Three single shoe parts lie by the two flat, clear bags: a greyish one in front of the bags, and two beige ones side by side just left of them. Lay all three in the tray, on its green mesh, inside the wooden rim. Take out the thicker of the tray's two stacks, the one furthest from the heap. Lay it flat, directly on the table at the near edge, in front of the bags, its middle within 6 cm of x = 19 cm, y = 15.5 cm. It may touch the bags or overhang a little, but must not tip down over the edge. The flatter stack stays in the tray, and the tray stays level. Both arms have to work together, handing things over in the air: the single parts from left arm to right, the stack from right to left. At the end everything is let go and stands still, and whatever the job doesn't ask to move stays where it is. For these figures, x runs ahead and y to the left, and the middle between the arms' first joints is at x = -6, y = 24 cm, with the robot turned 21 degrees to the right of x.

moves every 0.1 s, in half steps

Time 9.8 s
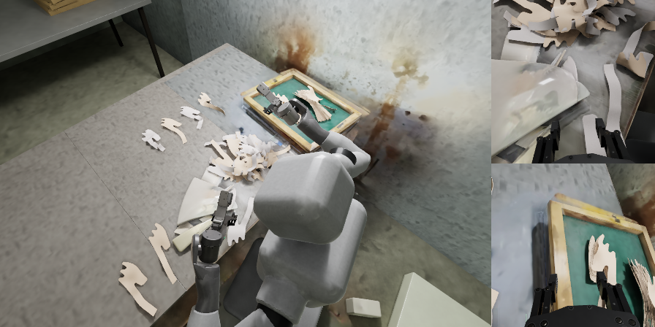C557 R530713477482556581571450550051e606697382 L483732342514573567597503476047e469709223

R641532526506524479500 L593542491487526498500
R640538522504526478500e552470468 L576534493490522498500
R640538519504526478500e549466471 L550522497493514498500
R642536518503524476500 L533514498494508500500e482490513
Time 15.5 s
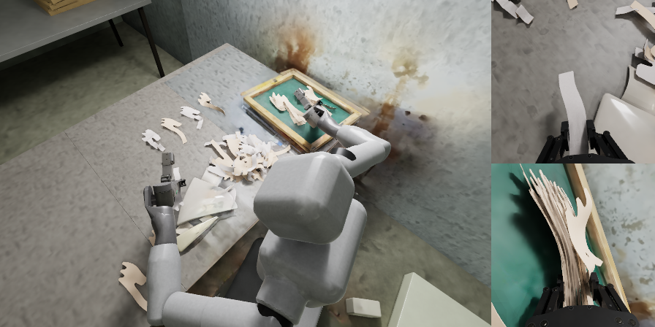C557 R595739505529547583563425520031e616682385 L422734380489577563599500517023e447686261

L397538536500480500490
L427572526500486500490
L467588507496492498490
L494578502
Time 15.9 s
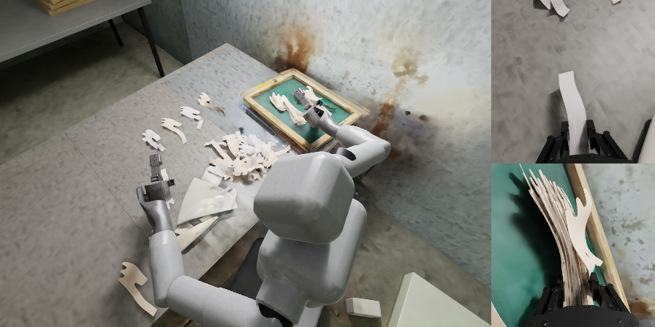C557 R595739505529547583563425520031e616682385 L408746385483577562597500526023e450684271

L504556502
L503540500
L501518502502502499516
L504508502502502499516
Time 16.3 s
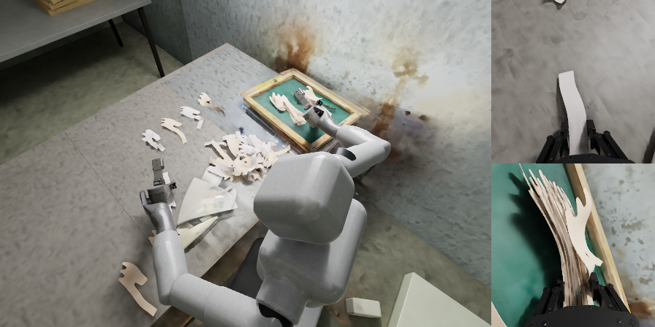C557 R595739505529547583563425520031e616682385 L409753385484577562597500525029e451686272

L503502500500500500514
L501500502
L504500502
L504500502
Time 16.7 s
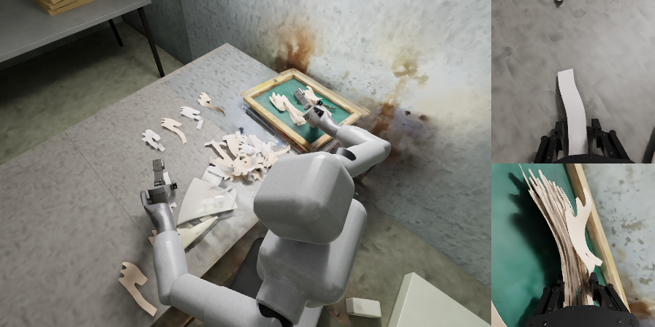C557 R595739505529547583563425520031e616682385 L409753385484577561597500525037e451686272

hold
hold
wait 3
R500490500 L500490500
R500480500 L500478497
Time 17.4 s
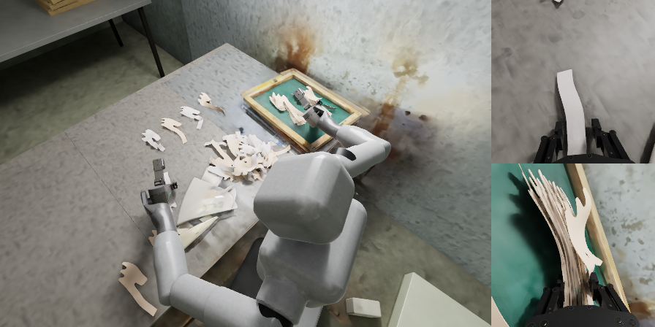C557 R595739505529547583563425521031e616682384 L409752385484577561597500525037e451686271

R501452502 L502452493
R503428503 L502430490
R491398502503496500490 L514404488503508513524
R480382496503492500490 L526392488504514526524
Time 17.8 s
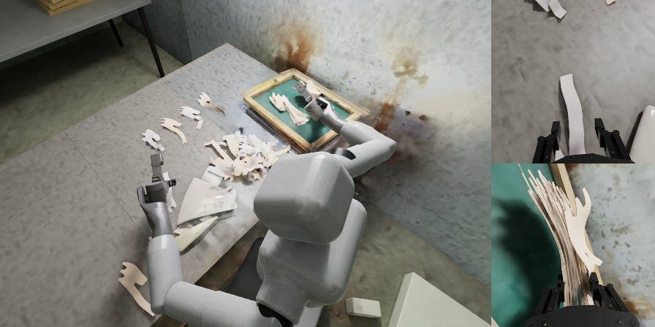C557 R593725504528548583563425522031e619678383 L411738382481576562597505523052e448684265

R436406481503476500490 L540410492503520537516
R400438467503462500490 L546432498504522544500
R381468454502456499490 L553448497502524546500
R383476453502458499490 L556452497501526544500
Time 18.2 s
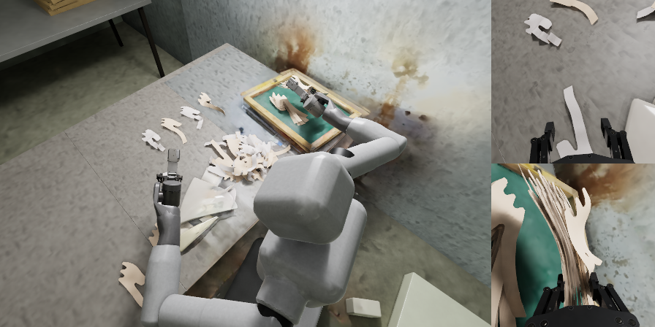C557 R573714497505547588555425537031e624671381 L419724381469567568593535509061e445683257

R380484450500456500490 L557450499501526544500
R380482453502456499490 L556446497502524546500
R377482453502456499490 L558448497502524546500
R374480452502456499490 L560450496502524546500
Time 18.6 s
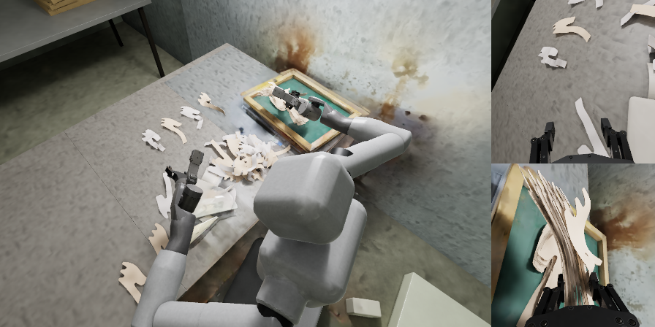C557 R547711487478548585541425552030e625666381 L430713381461554575577563496061e443678253

R376482451503456500490 L560450496501524547500
R376482451503456500490e489498518 L561450495499524545500e485452497
R379486446502456499490e486504520 L561450495501522544500e484450500
R378482441501456502490 L559450494501522544500
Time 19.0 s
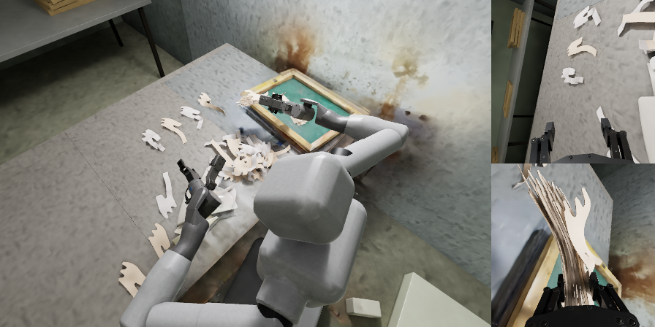C557 R523708476453547574522425562030e623664386 L441702380458539582552584486061e440671252

R380484437501456502490 L551462495500520537500
R384486433500456500490 L541468496501516528500
R388490425500456500490 L526480496500510518500
R392488421502458499490e471494533 L517488498500506513500
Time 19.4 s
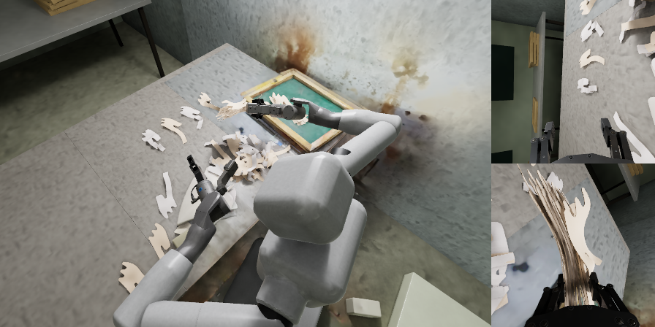C557 R499706461432548556502425566030e618661392 L449696379460531586535592483061e439665253

R394492417502458499490e466494537 L504494499501502507500
R393486416501456502490
R394486414501456502490
R398490416501458502490 Le498484507
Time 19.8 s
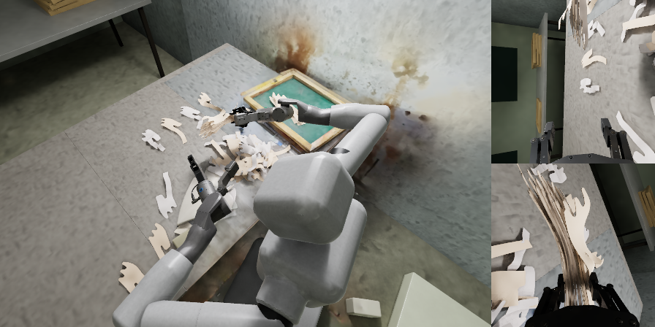C557 R478705443418547533482425564030e609657401 L449696379460530586533593483061e439664253

R400492412501456502490 Le498482507
R402492411502456499490
R404492414502456499490
R408492415501456502490
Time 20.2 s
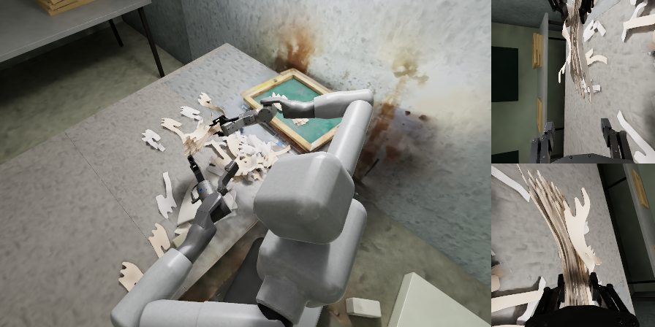C557 R458703424412547505463425555030e595650410 L449696379460530587532593483061e439663253

R426498432500466500490
R440502443502472499490
R460500463502482499490
R475500477500488500490 Le500484506
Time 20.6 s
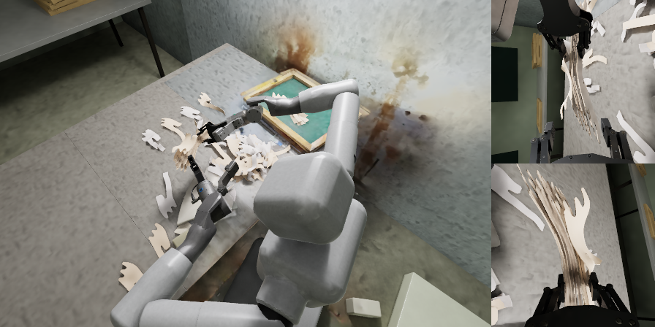C557 R448703414413548490454425547030e582644414 L449696379460530586533593483061e439662253

R488498492 Le500486506
R493498498
R496496501
R497496500
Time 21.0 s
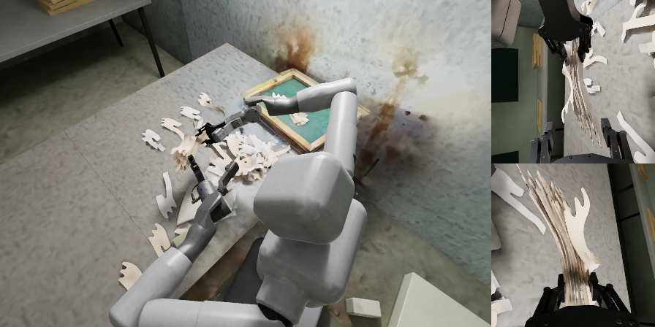C557 R447704413413548489453425547030e581644414 L449696379460530587532593483061e439661254

R498496501
R498496501
R498496501
hold
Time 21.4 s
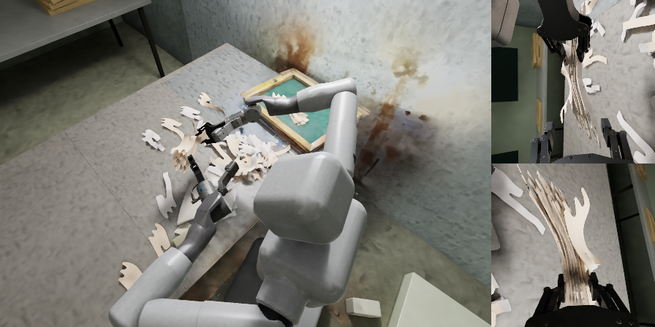C557 R447703413413547488453425547030e581644414 L449696379460530586533593483061e439661254

hold
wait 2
L496506511500498497500
L491510521502496493500
L478518542504494489500
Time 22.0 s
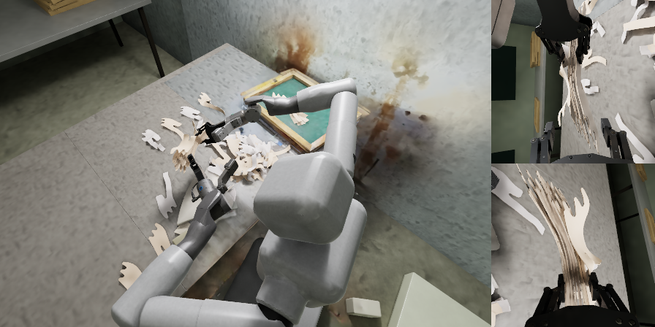C557 R447703413413547488453425547030e581644414 L448698382460531586536592484061e439662256

L470526560504494486500
L465528567502496493500
L465528567
L472522550
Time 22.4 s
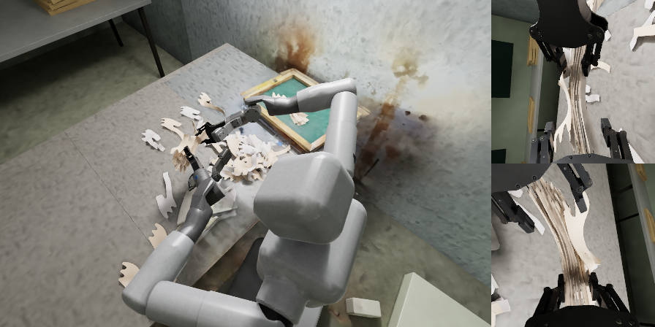C557 R447703413413547488453425547030e581644414 L442702395459531586540591486061e441665265

L481516533
L490508513499500498460
L495504504499500498460
L497502500500500500460
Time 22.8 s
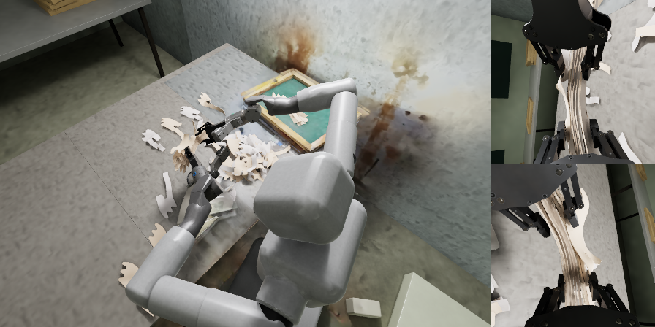C557 R447703413413547489453425547030e581644414 L441703398460531586540590486030e442665268

L497502500500500500469
L499502498500500500474
L499502498500500500475
L500502500500500500475
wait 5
R499500498500500500523
